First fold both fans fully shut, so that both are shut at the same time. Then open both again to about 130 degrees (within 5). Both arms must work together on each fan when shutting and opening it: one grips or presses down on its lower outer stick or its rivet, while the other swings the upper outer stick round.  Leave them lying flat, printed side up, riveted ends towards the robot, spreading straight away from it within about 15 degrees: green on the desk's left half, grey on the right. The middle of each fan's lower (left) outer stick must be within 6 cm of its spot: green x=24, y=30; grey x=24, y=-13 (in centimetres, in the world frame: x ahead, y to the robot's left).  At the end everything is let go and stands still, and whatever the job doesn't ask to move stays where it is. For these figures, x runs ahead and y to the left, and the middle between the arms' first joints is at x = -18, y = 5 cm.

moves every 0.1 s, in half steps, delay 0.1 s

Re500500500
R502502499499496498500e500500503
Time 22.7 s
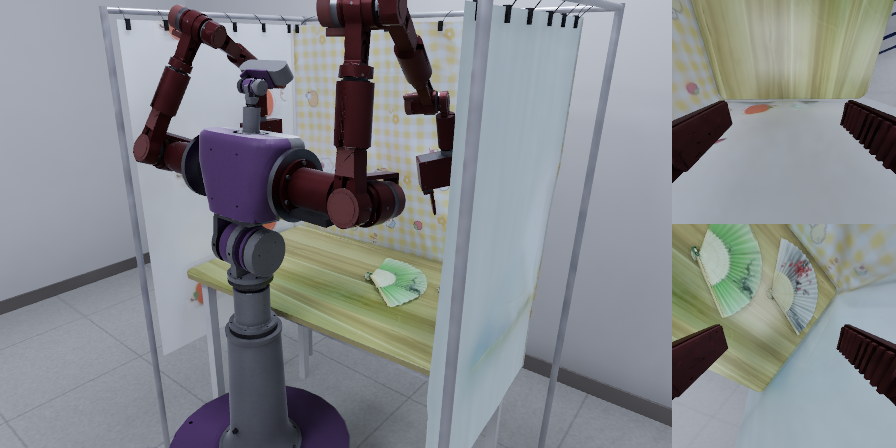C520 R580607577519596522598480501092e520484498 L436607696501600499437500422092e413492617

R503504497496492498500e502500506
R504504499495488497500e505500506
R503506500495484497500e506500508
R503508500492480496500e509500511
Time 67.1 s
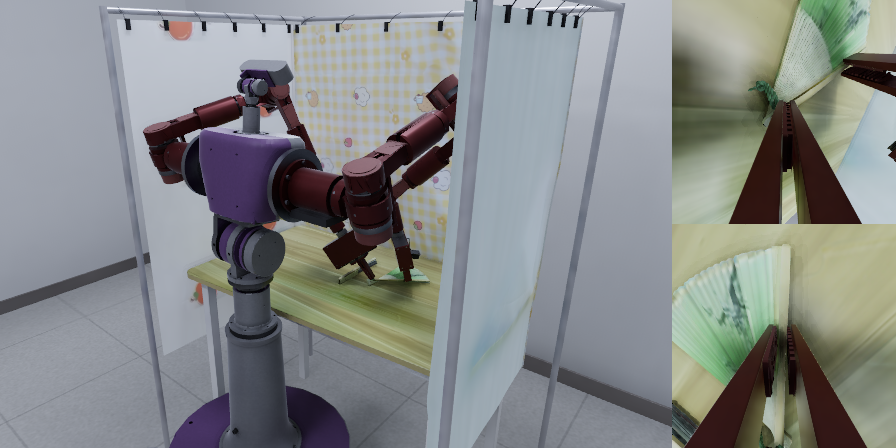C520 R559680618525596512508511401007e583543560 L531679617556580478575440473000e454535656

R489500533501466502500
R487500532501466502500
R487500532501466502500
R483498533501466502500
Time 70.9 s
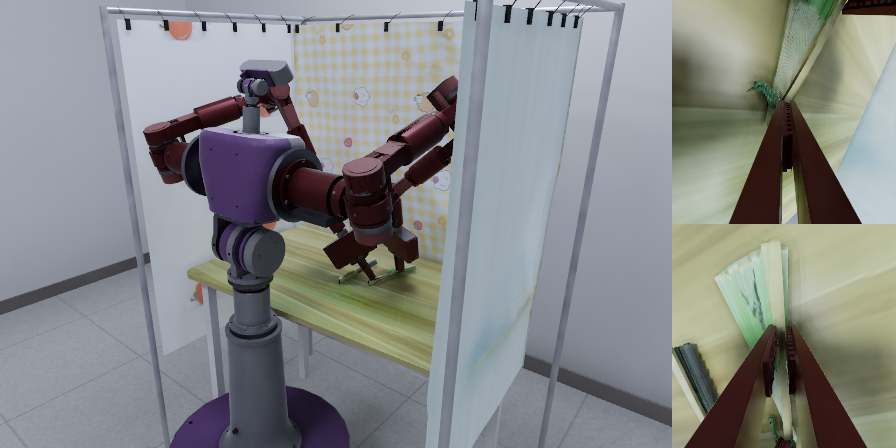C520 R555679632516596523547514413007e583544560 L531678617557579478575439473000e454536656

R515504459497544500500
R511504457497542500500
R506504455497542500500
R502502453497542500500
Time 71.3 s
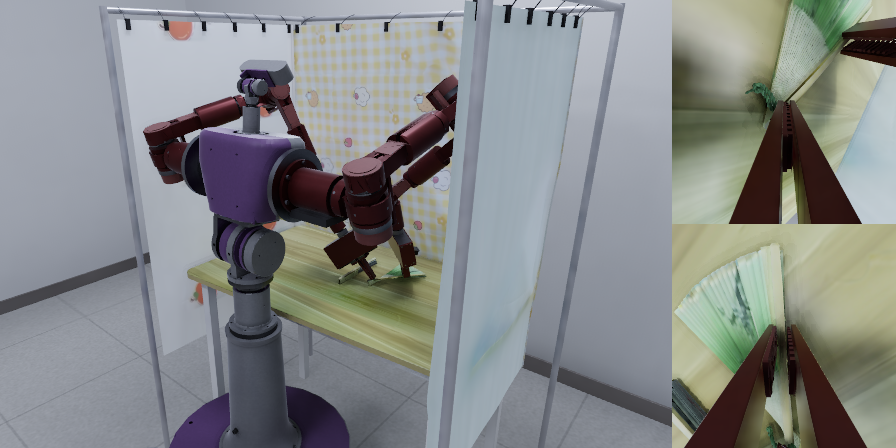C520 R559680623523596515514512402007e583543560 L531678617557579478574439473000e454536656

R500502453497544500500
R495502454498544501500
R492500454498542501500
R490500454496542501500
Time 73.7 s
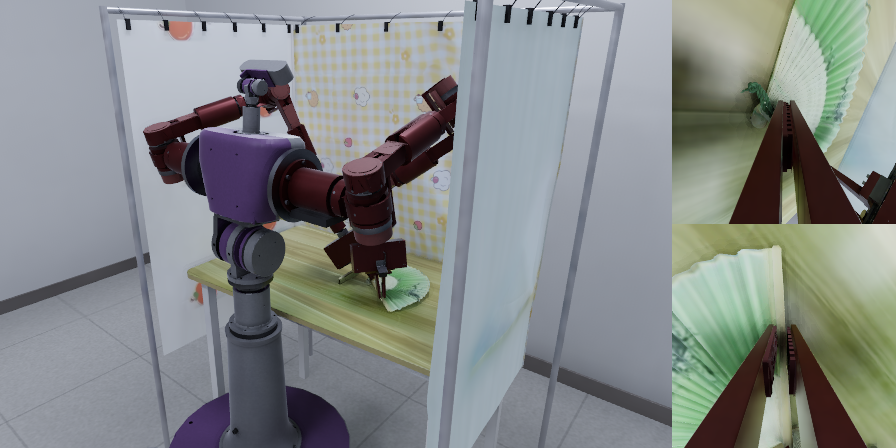C520 R535681589508597477401505484007e580545564 L531678617557579478575439473000e454536656

hold
R497500500498502501500
R493500501498504501500
R492500499500508500500
R490500498500510500500
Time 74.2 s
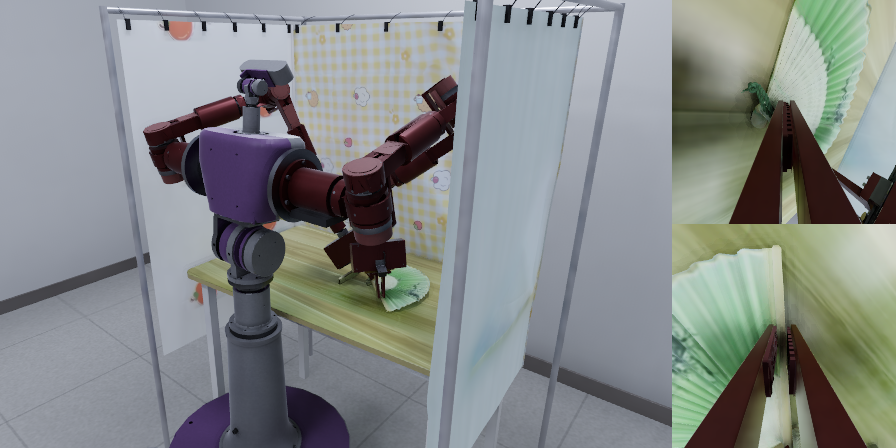C520 R534680589508597476401505487007e580545564 L531678617557579478575439473000e454536656

R492500499500510500500
R493500501501508502500
R496500501
hold
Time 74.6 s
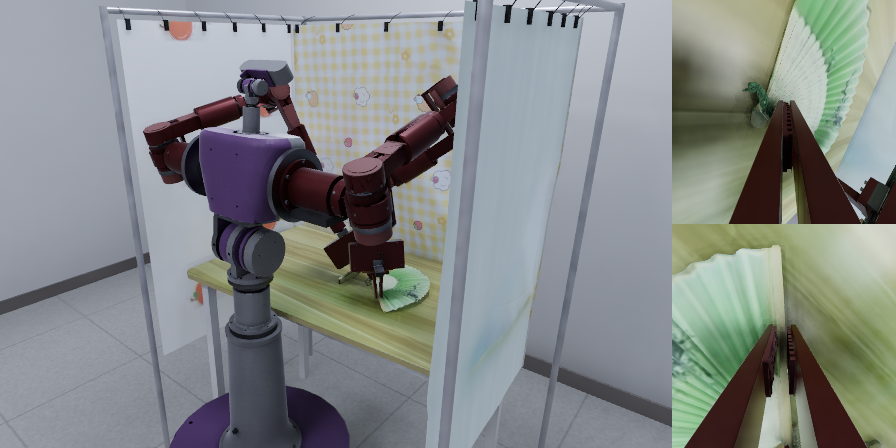C520 R533680588506597476400504492007e580545564 L531678617557579478575439473000e454536656

hold
hold
L497490500
L496478501
L472470498
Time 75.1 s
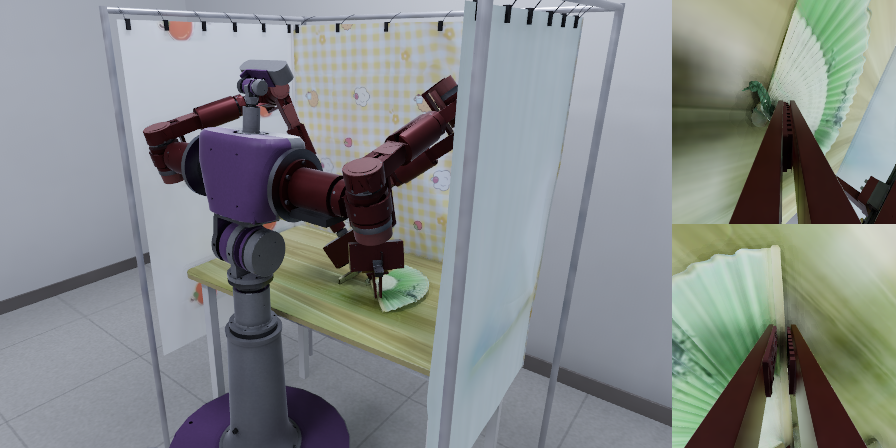C520 R532680588505597476400504493007e580545564 L530678617556580479575440473000e453534655

L454462495
R502484499 L436454489
R500470500 L420450489
R496456508500496500500 L413448490
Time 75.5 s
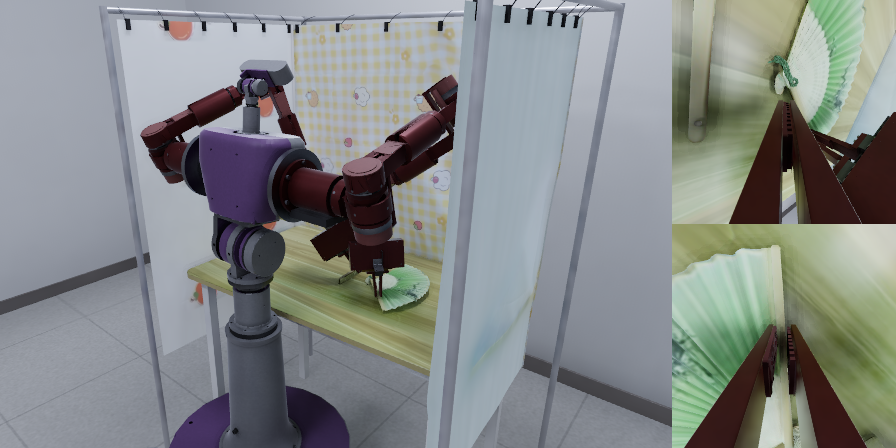C520 R532679588505597476400504494007e580544563 L518670615555581478576441473000e448524651

R495444515500490500500 L414446492e448436489
R482462552504474502500 L416446490e444442495
R469482584505460503500 L414444489
R460494595504454502500 L424452491
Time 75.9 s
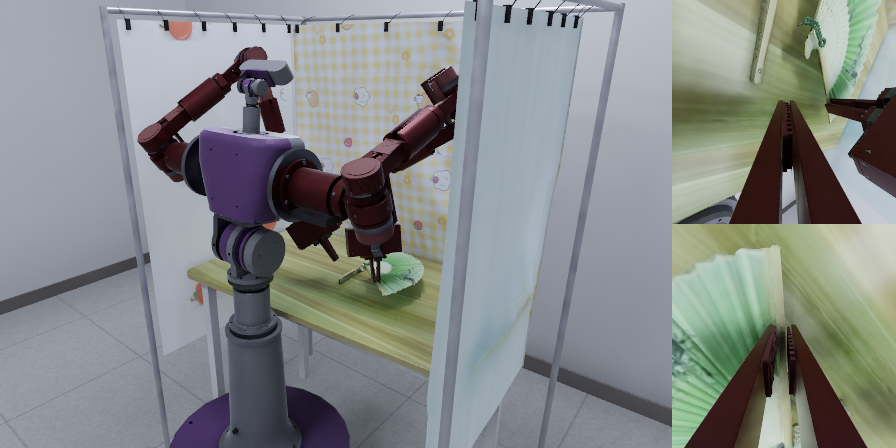C520 R530670596508597478402503479007e577540564 L499659613555581479576441473000e437510647

R461500596504452502500 L437458493
R459502597501452502500 L456470495
R459502597503452500500 L472482498
R458502596503452500500 L487490500
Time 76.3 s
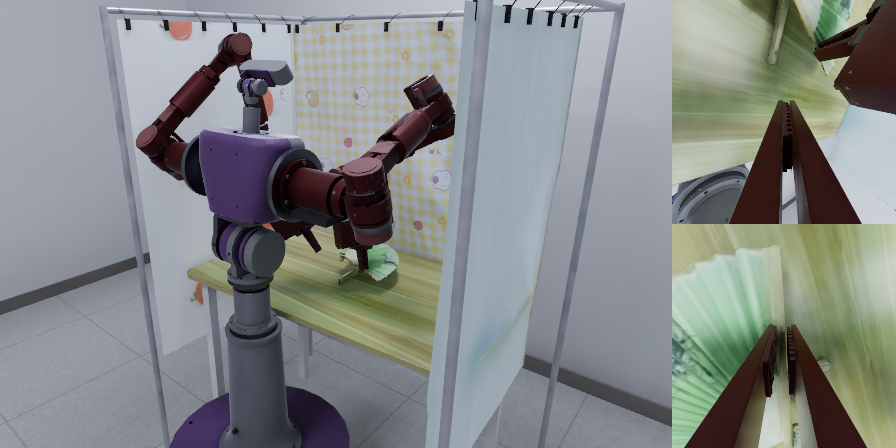C520 R522669617513598485416503445007e567546575 L487651611555580479576441474000e428502642

R458502596502452499500 L496498501504504499500e499494440
R460502595500452497500e449558546 Le503500469
R458502596499452496500e450566543
R456502593497452497500
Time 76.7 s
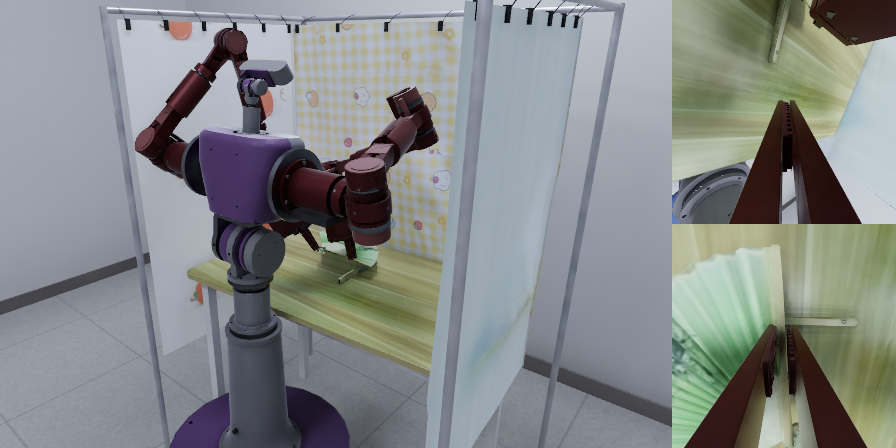C520 R514669638519598492443504418007e556555585 L486650611556580479576441473000e427499630

R458502593497452497500
R467518575500464497500
R471534556500474497500e477620519
R485538529499486498500e495612510
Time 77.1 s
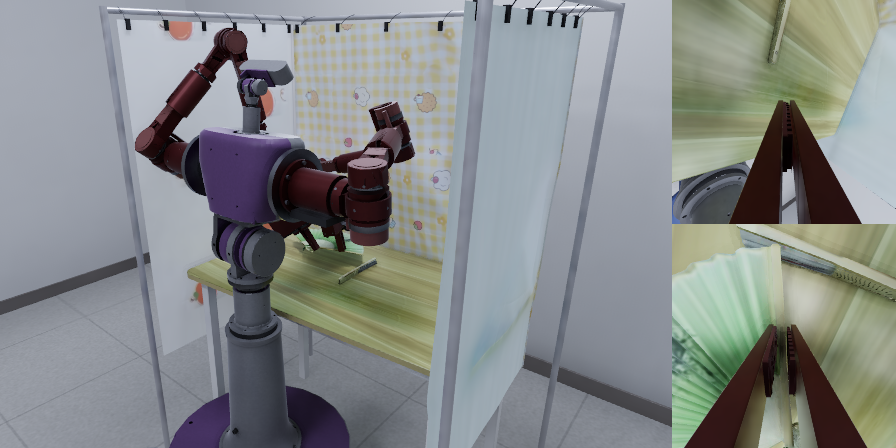C520 R506671657524597498472505404007e544567592 L486650611556580479576440473000e427499630

R488546505
R497538497
R499530498
R500516500
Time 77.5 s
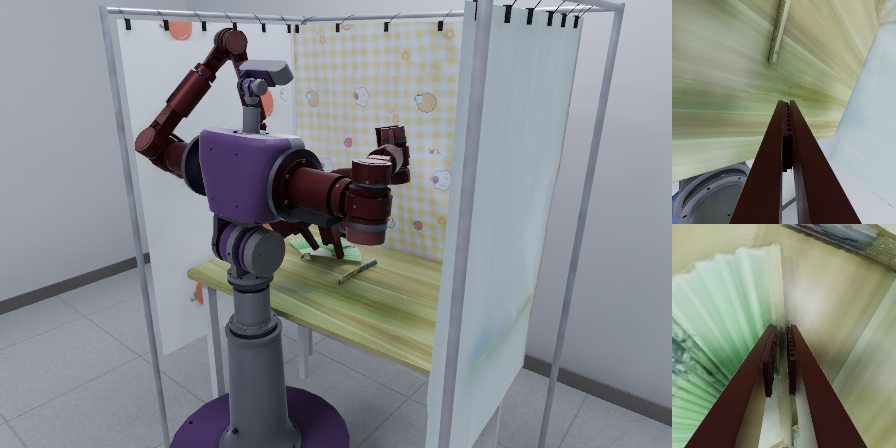C520 R505679658524597498475504403007e543581593 L486650611556580479576440473000e427499630

R500504500e502516499
Re502512499
hold
hold
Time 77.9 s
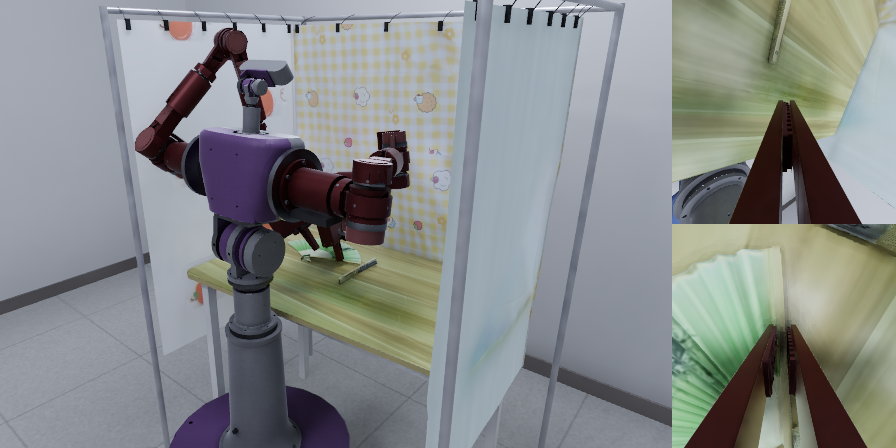C520 R505681659524597498475504403007e543585593 L486650611556580479576440473000e427499630

hold
R500500500500500500514
R500500500500500500510
hold
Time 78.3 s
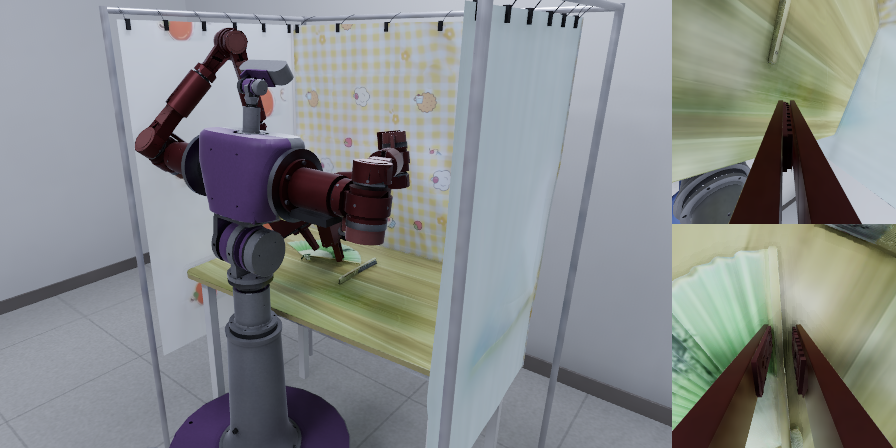C520 R505681659524597498475504403017e543585593 L486650611556580479576440473000e427499630

hold
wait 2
R500490500
R500478500
R500456500500498500511
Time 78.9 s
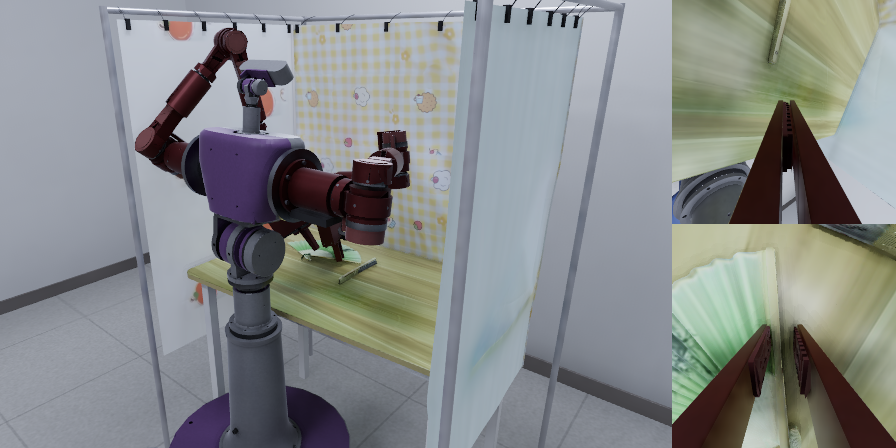C520 R505680658524597498475504403018e544584593 L486650611556580479576440473000e427499630

R502440499500496500511e513486497
R510440494498484501521e531488490
R517444486497474503518
R518448484500468503522
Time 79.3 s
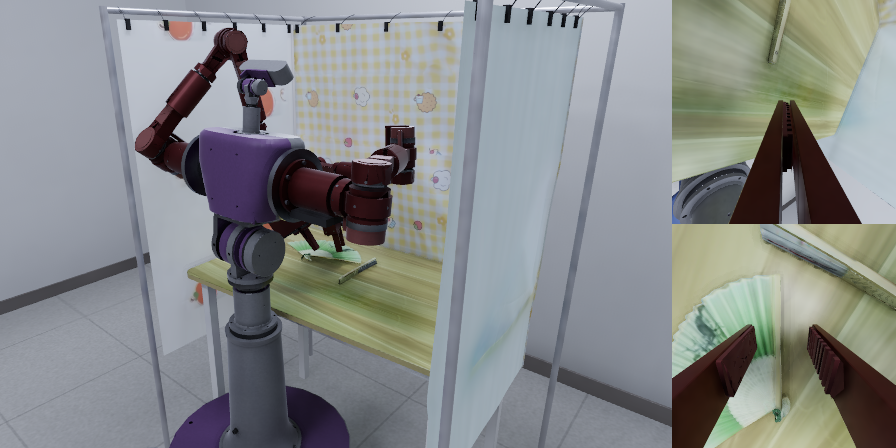C520 R506668657523597499484503401044e548581591 L486650611556580479576440473000e427499630

R523452483500464503517
R518464487498472501513
R513476491500482500509
R508490494500492500500e515504493
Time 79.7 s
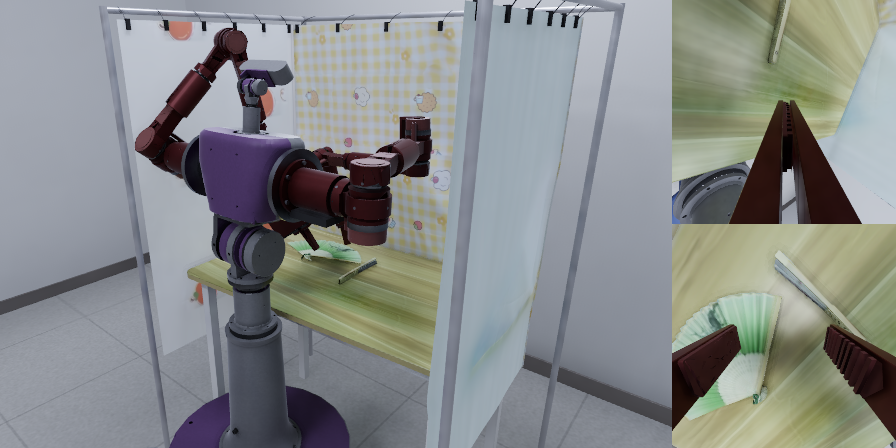C520 R510659654522597503507502400071e556575588 L486650611556580479576440473000e427499630

R502496499e506510498
hold
hold
hold
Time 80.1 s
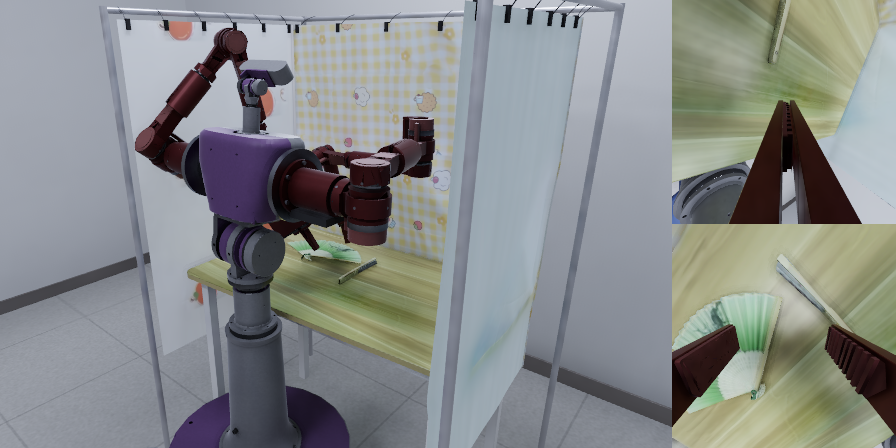C520 R511658654522598504509502400072e558574587 L486650611556580479576440473000e427499630

R497500500500496500500e502492499
R487500500501482502500e500472497
R479500500503466500500e499442496
R479504494503456500500e494418492
R486508486500450500500e488400486
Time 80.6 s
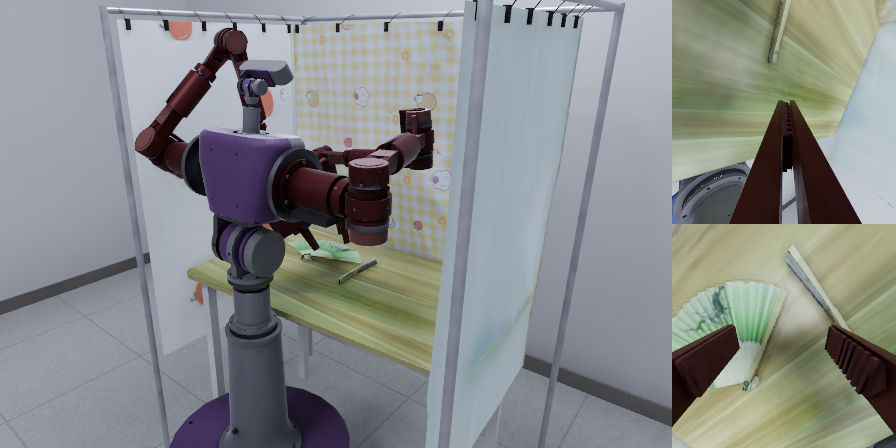C520 R507659653520598509526503404072e557566586 L486650611556580479576440473000e427499630

R496510477499448498500e480386480
R518510469497450497500e474380472
R538504468499456496500e467380465
R553500470499464496500e464390460
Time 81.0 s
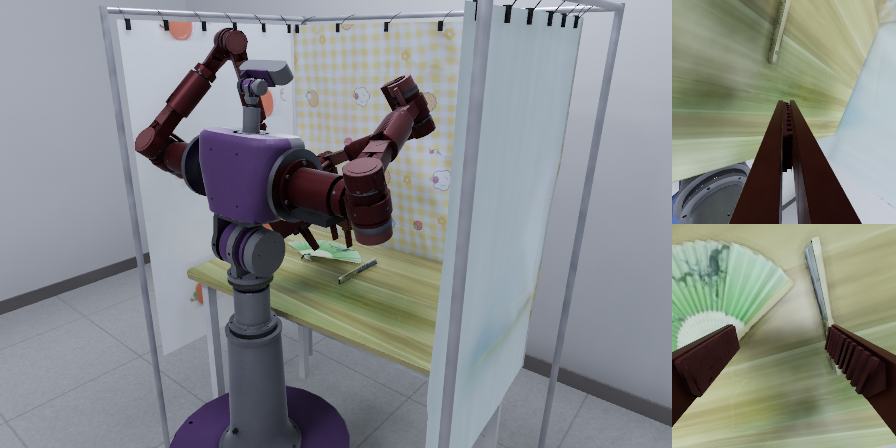C520 R508661648515598514561502421072e553543582 L486650611556580479576440473000e427499630

R565494471499470496500e459400458
R560488478503480497500e464418460
R555486485505488496500e470438468
R533490493502494499500e482466481
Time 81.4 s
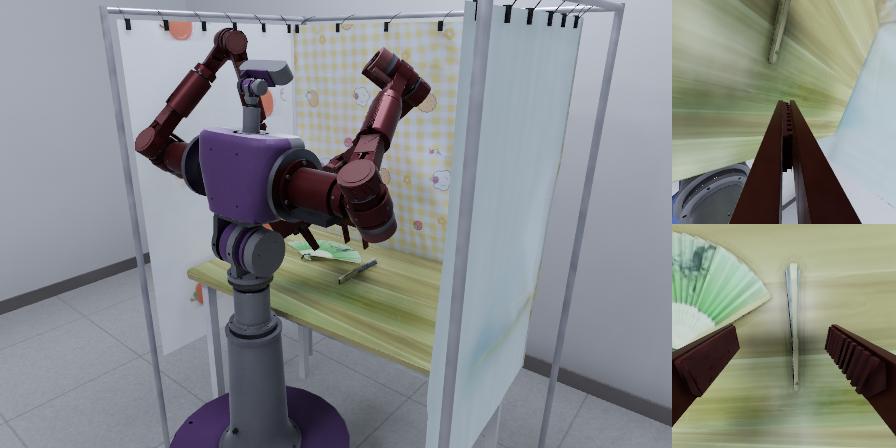C520 R520660643515597518576501435072e546524574 L486650611556580479576440473000e427499630

R514494498e492488494
hold
hold
hold
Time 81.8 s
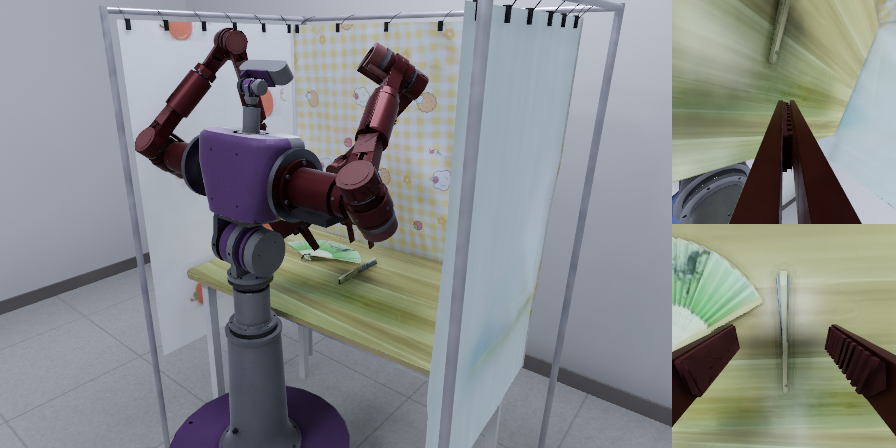C520 R523659642515597518577500436072e545521572 L486650611556580479576440473000e427499630

hold
R500506500502498499500
R502512499
R503514500500498500500e539528506
R503514500498496501500e553538507
R503520500
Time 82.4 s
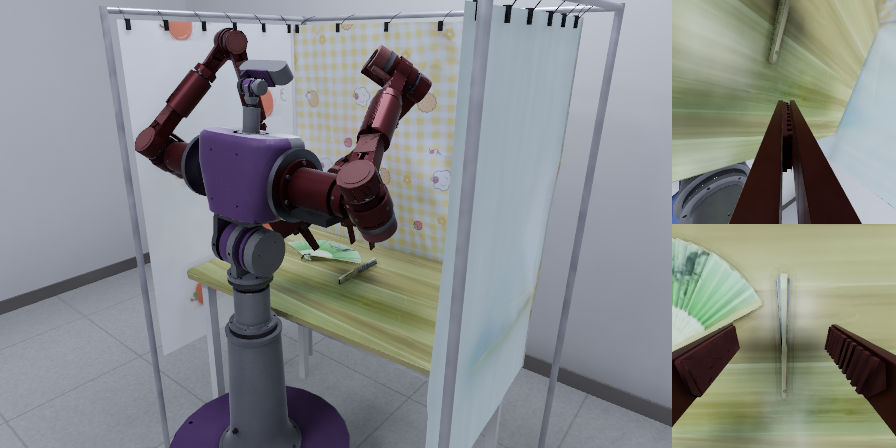C520 R524661642515597519578500437072e547523573 L486650611556580479576440473000e427499630

R504522502
R501514502e519524507
R501504502e521518503
hold
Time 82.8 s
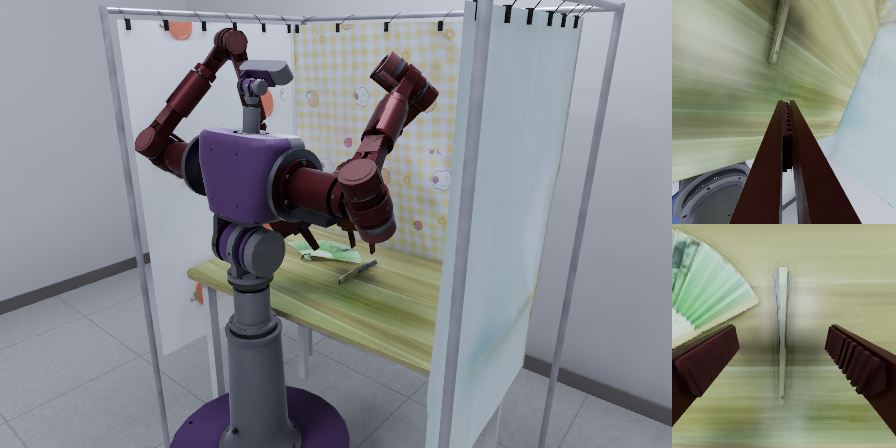C520 R524664642515597519579500438072e552528574 L486650611556580479576440473000e427499630

hold
hold
R501510502500500500495 L508508506500500500506
R504520505500500500495 L518516511
R502528506500500500491 L533530517
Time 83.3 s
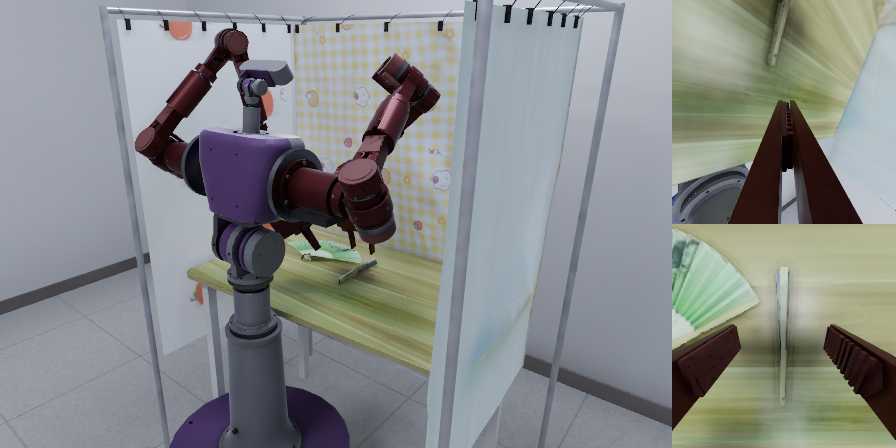C520 R524666642514597519579500438069e553530575 L487651612556580479575440473000e429501632

R504532507500502500491e533550514 L545540525e545542562
R504534507500500500491e543558513 L554552530e550556581
R504534505500500500491 L558558532
R503534503500500500491 L548558522
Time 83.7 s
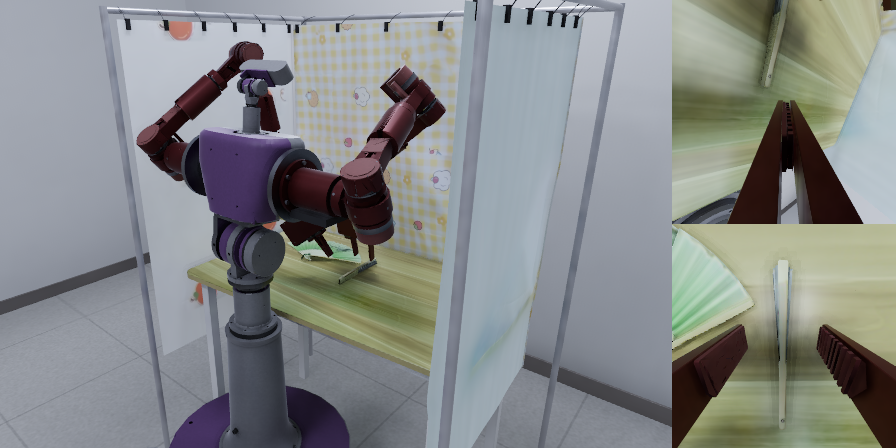C520 R525672644515597519578500438056e558538577 L498660618557580479575440473000e438509642

R501532504500500500491e523546509 L537556513e540560547
R501528502500500500491e531550505 L521546503e529548546
R499522498498500501491 L508534494
R500510500500500500491 L503518497
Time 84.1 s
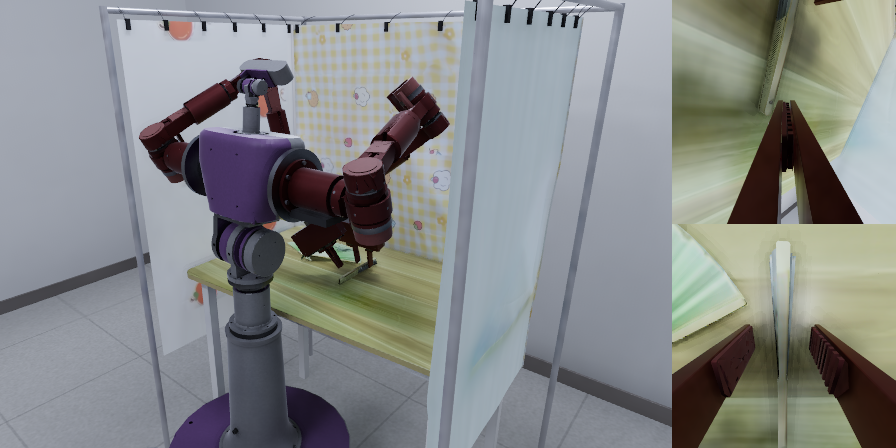C520 R525678644515597519578500438045e561546579 L505670621556580479575440473000e445520649

R501500502500500500491 L500506500e502506509
R500500500500500500491e507508499 L500500500
R500500500500500500491
R500500500500500500491
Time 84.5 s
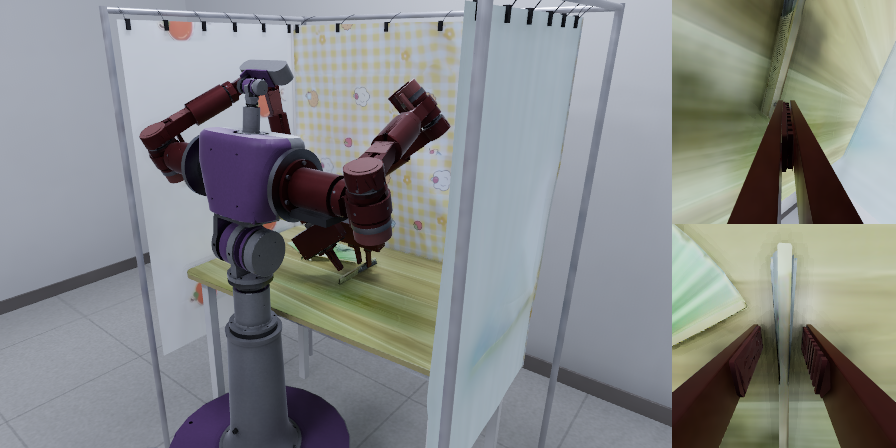C520 R526679645515597519578500438030e562547579 L505672621556580479576440473000e447522650

R500500500500500500491
R500500500500500500491
R500500500500500500491
R500500500500500500491
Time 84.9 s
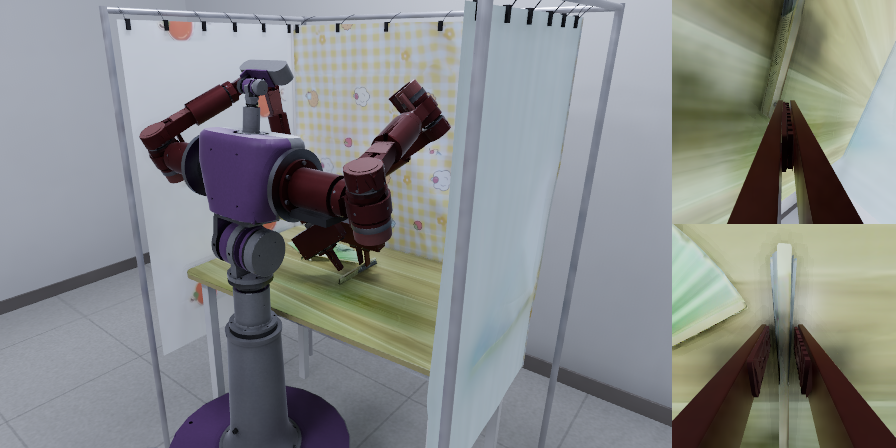C520 R526679645515597519578500438017e562547579 L505672621556580479576440473000e447522650

R500500500500500500495
hold
hold
hold
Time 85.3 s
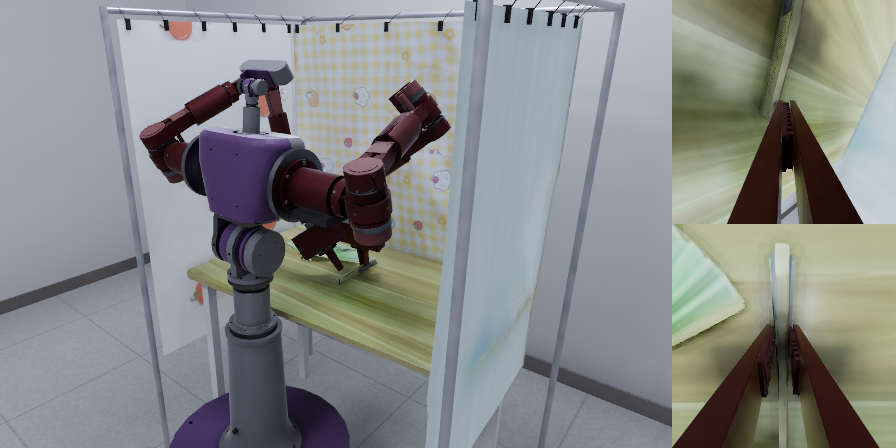C520 R526679645515597519578500438011e563548579 L505672621556580479576440473000e447522650

R500502500
R500504500
Le497504518
Re512514498 Le497504518
R500500500500500500495e512512498
R500500500500502500495
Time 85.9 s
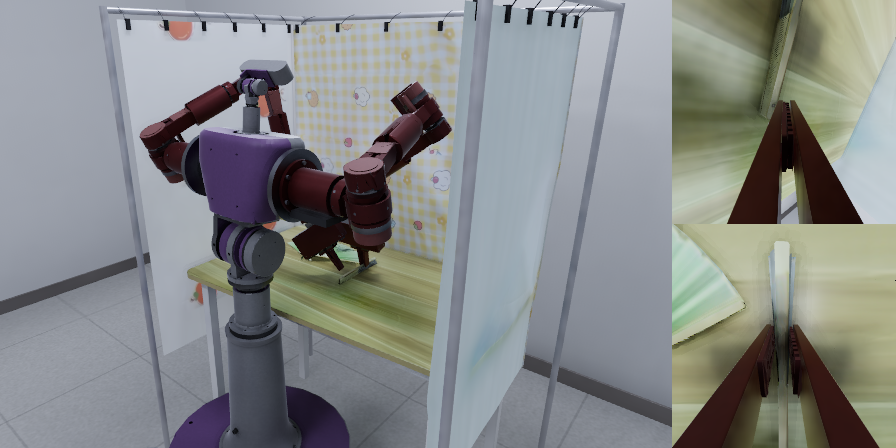C520 R526680645515597519578500438011e563549579 L505672621556580479575440473000e446522652

R500500500500500500495
R500500500500500500495
R502500499500500500495
R500500500500500500506
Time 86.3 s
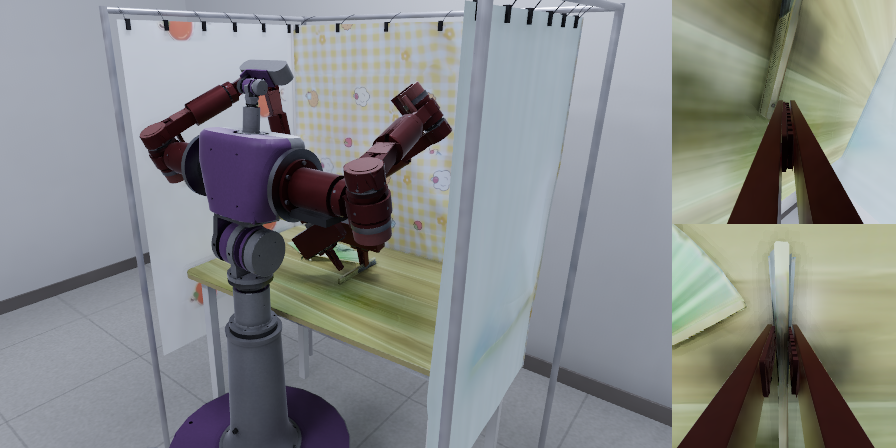C520 R526680645515597519578500438010e564549579 L505672621556580479575440473000e446522652

hold
hold
hold
L506512498
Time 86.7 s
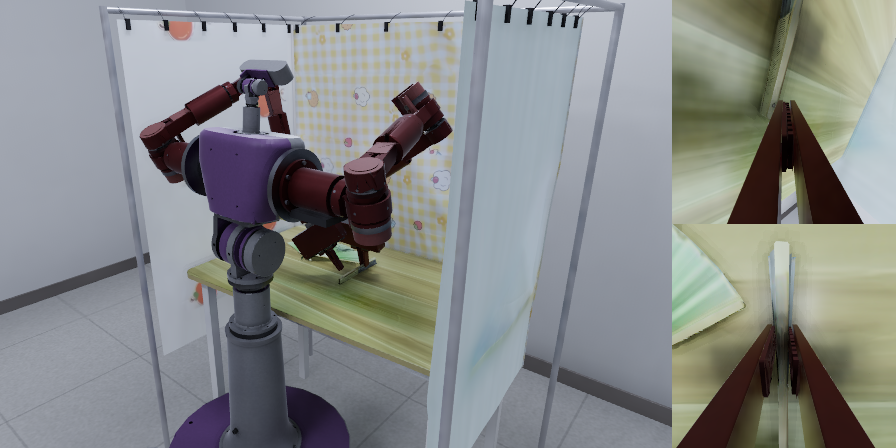C520 R526680645515597519578500438010e564549579 L505672621556580479575440473000e446522652

L510522497
L510522497
L509522495e510526521
L505516496e505522527
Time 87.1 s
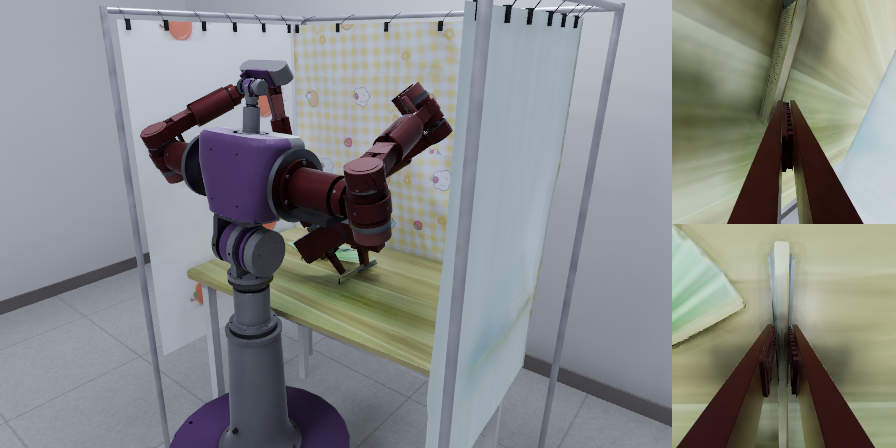C520 R526680645515597519578500438010e564549579 L507675620556580479576440473000e449525652

L502508499
L501506502
L501506502
L500506500
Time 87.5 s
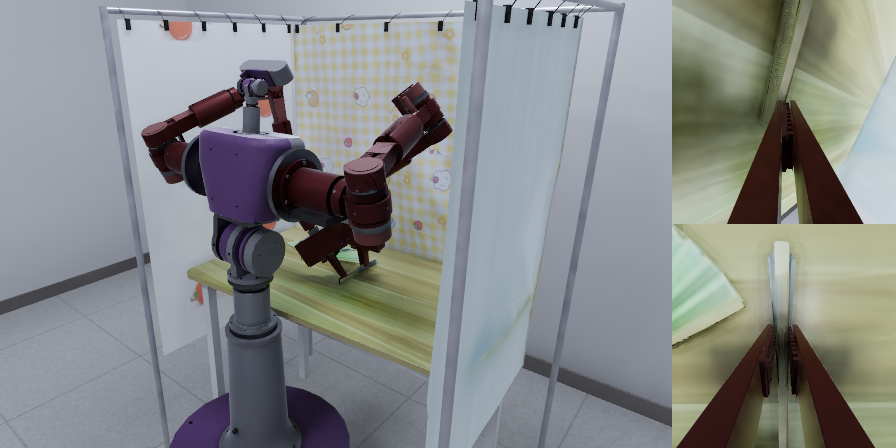C520 R526680645515597519578500438010e564549579 L508678619556580479575440473000e450529655

L502506499e500512521
L500504500e498510523
hold
hold
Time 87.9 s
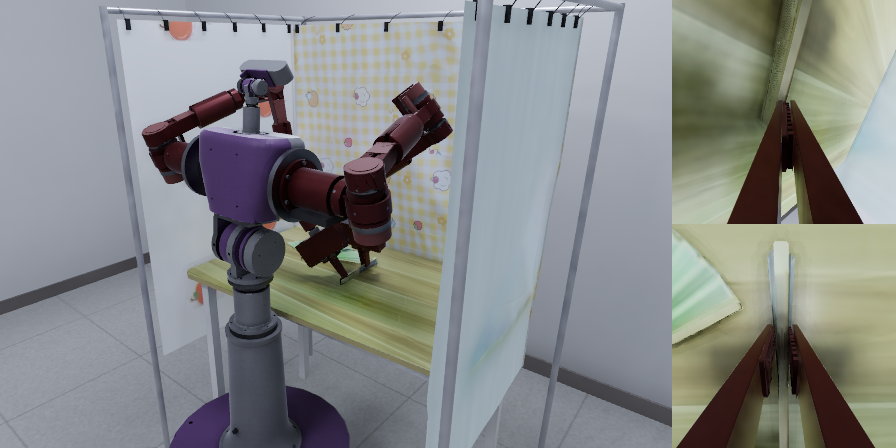C520 R527680645516597519578499438010e564549579 L508678619557579478575439473000e449530658

hold
R503500497500504500500
R508500494500508500500
R511500491500512500500
R512500490500514500500e520518493
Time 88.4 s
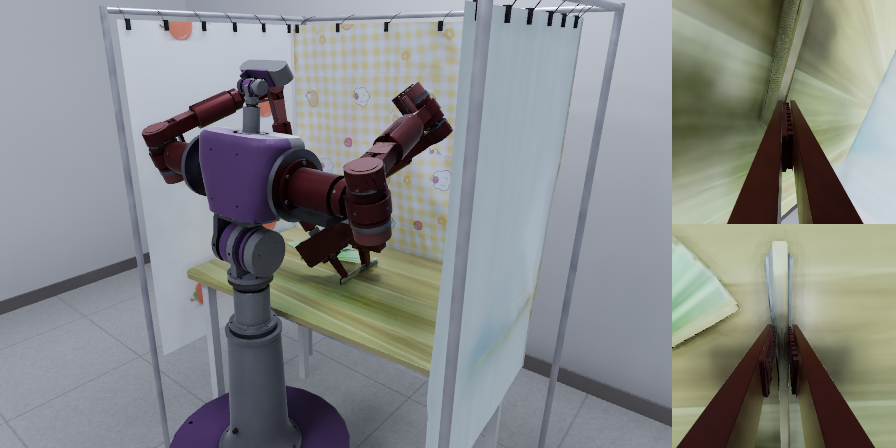C520 R527679644516597518576500435010e564549579 L508678619557579478575439473000e449530658

R515500484500520500500e526522491
R519500482500522500500
R520500478500526500500
R521502475500530500500
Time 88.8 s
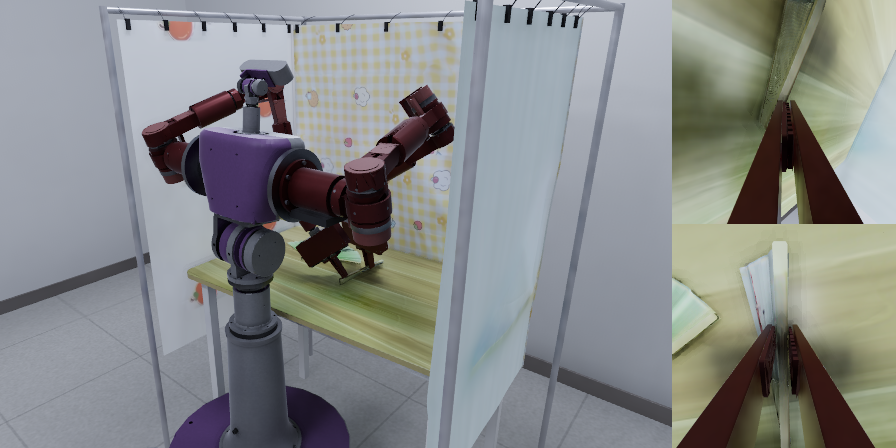C520 R531679641519597516564500423010e568552577 L509678619557579478575439473000e449530658

R520502468500534500500e518510490
R522502461500538500500e521510488
R521502456498540501500
R518502456497542500500
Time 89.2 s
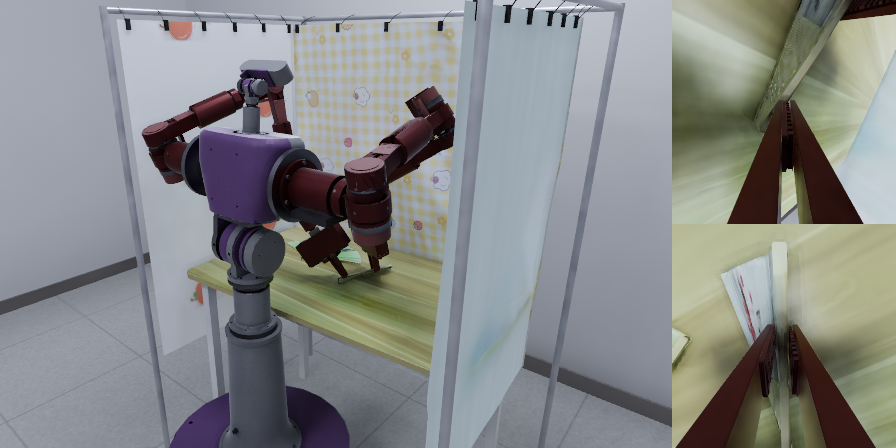C520 R535680634522597511540501408010e571552575 L509678619557579478575439473000e449530658

R514502451499542498500
R510500450500542500500
R505500451500542500500
R503502451499542498500
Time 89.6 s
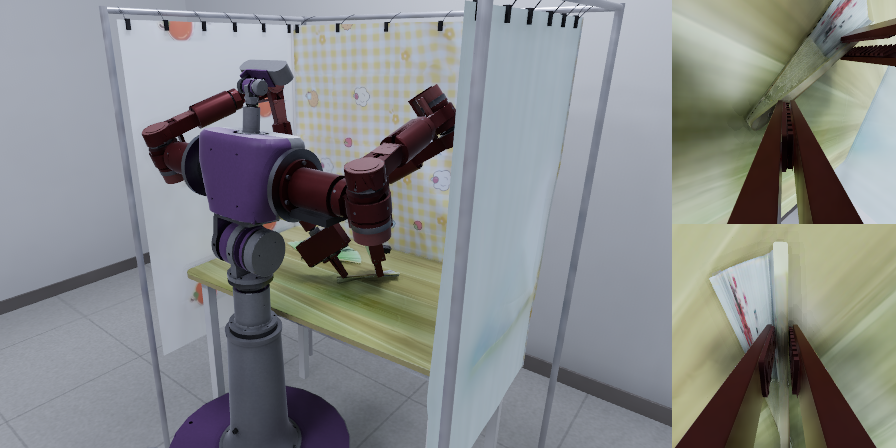C520 R537680624524597503507501400010e573551573 L509678619557579479575439473000e449530658

R497502450500542500500
R494502450498542501500e513504491
R490500451498542501500
R485500452500542500500
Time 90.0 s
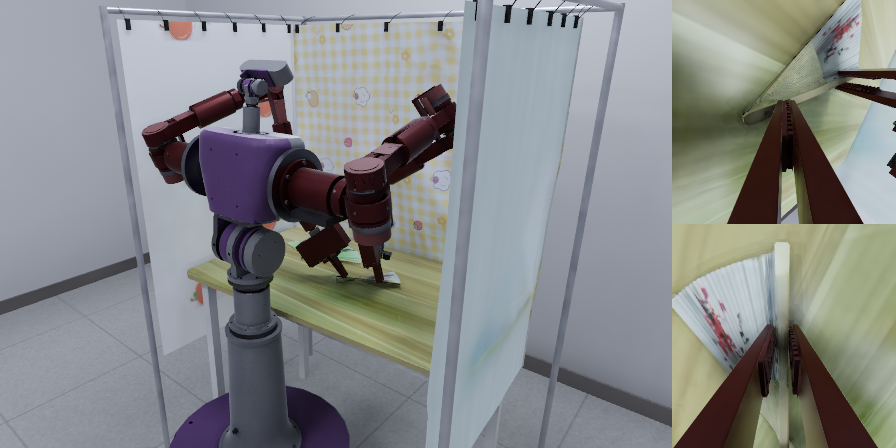C520 R536680613523597495473501404011e575551572 L509678619557579479575439473000e449530658

R481502453497542500500
R478502456497540500506
R474502457500542500500
R469502458500542500500
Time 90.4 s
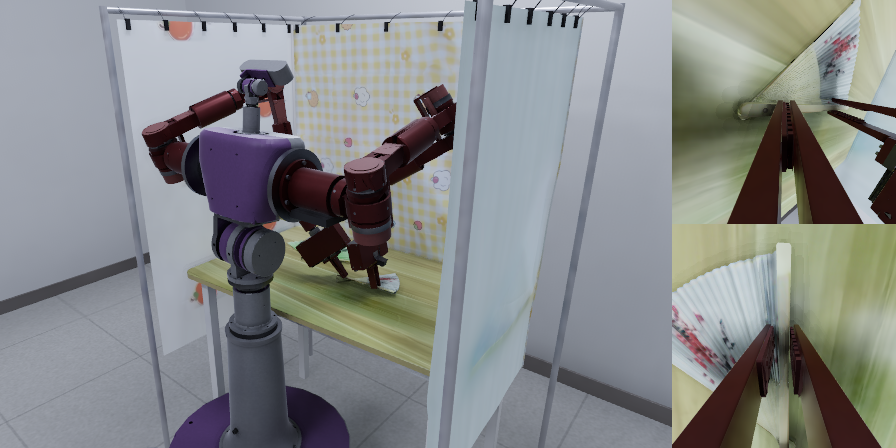C520 R531680604520597487442501419012e575551571 L509678619557579478575439473000e449530658

R468502462498540501500
R465502464498540501500
R463502469498540501500
R464500473498536501500
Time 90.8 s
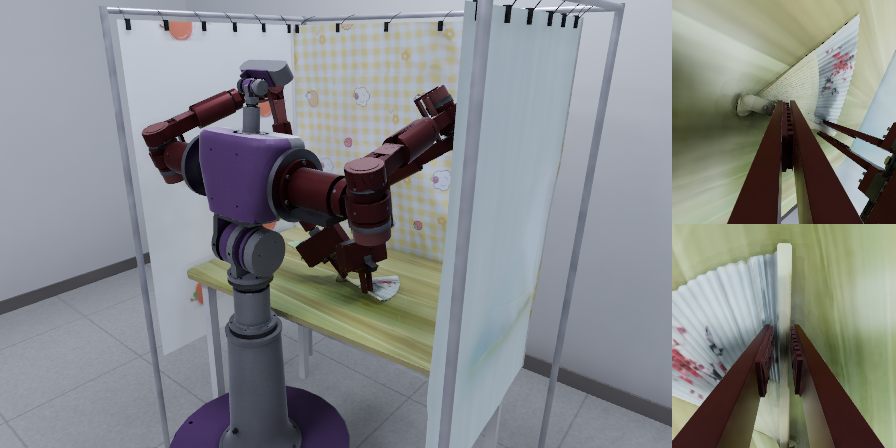C520 R524681597514597482418501442013e575552572 L509678619557579478575439473000e449530658

R468500478499534498500e488494508
R468502480499530498500e487494509
R471500485498526501500
R474500488498522501500
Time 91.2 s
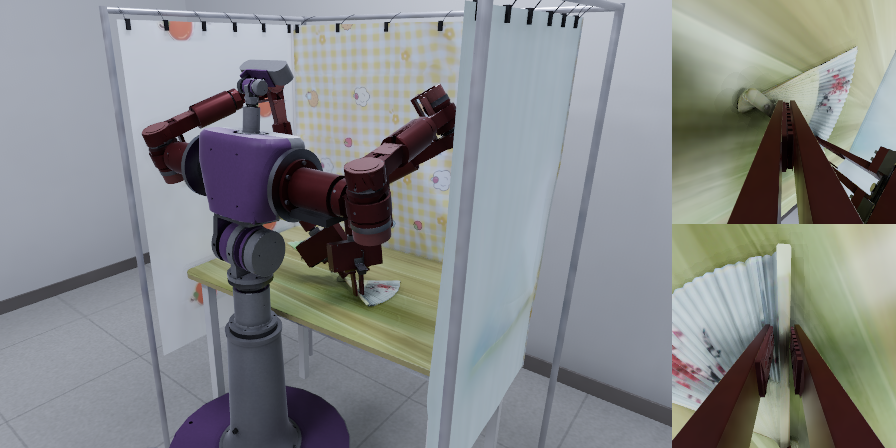C520 R517681593509597479406501465013e573551573 L509678619557579478575439473000e449530658

R479502491500516500500
R482502491500514500500
R486500493498512501500
R488500495498510501500
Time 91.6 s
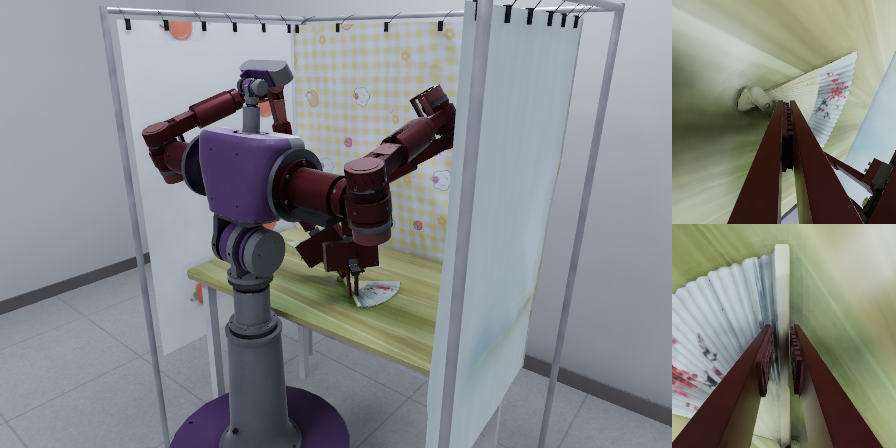C520 R514681591506597478402501478012e573552573 L508678619557579478575439473000e449530658

R493500495
R499500496
R499502496
hold
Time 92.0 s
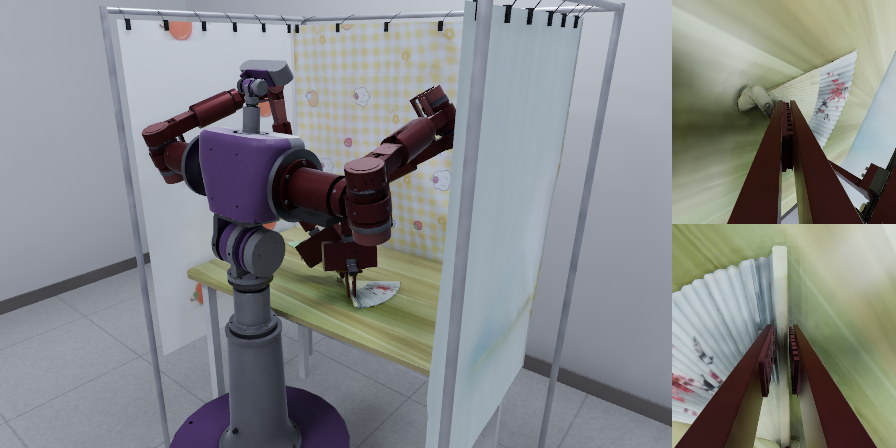C520 R512681591505597477402501482010e573552574 L508678619557579478575439473000e449530658

hold
L498488501
L498474501
L494468505
L492466509
R504498499500494500500 L495480507
